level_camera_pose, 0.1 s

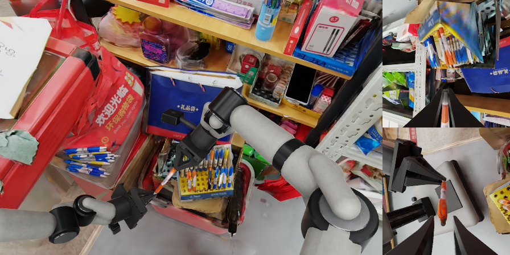R -13 759 315, -53 78 -33, 40 57 71, 21. L -89 859 266, 68 55 49, -58 0 81, 7. Camera 970, 2 87 49, 100 -2 0
R497690329447578467540557571021 L478715316568555549442500581007

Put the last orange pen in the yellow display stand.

R495693327447578466540558571021 L478715316568555549442500581001
